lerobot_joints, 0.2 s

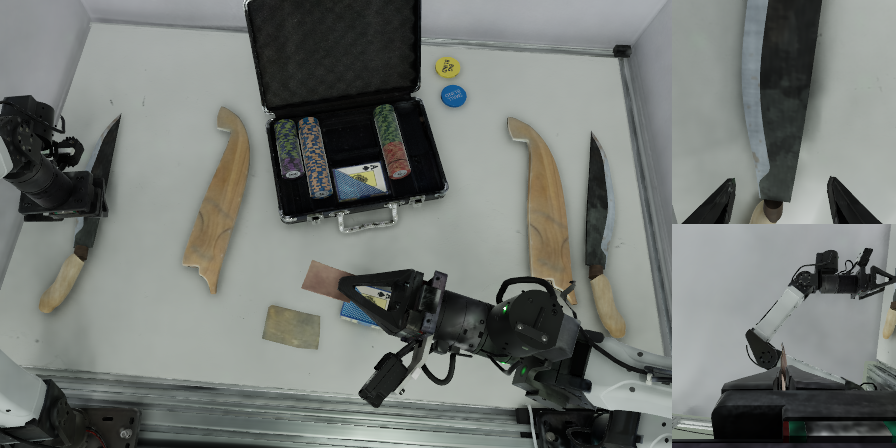R joints 66 75 35 46 -8 -91, 149 -11 302, 28 95 10, 6 9 -99, 4. L joints 6 109 73 -52 1 1, 346 440 48, 3 0 -100, 9 -100 0, 71. Camera -5 7 851, 38 0 -92, 1 -100 0
{"right_j1.pos": 65.8, "right_j2.pos": 75.0, "right_j3.pos": 34.7, "right_j4.pos": 46.1, "right_j5.pos": -7.6, "right_j6.pos": -91.3, "right_grip.pos": 4, "left_j1.pos": 6.5, "left_j2.pos": 109.2, "left_j3.pos": 73.3, "left_j4.pos": -52.3, "left_j5.pos": 0.5, "left_j6.pos": 0.6, "left_grip.pos": 75}

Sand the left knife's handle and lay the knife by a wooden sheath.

{"right_j1.pos": 66.3, "right_j2.pos": 74.5, "right_j3.pos": 33.5, "right_j4.pos": 44.6, "right_j5.pos": -7.8, "right_j6.pos": -92.5, "right_grip.pos": 0, "left_j1.pos": 6.9, "left_j2.pos": 109.1, "left_j3.pos": 72.9, "left_j4.pos": -53.0, "left_j5.pos": 0.5, "left_j6.pos": 1.0, "left_grip.pos": 76}
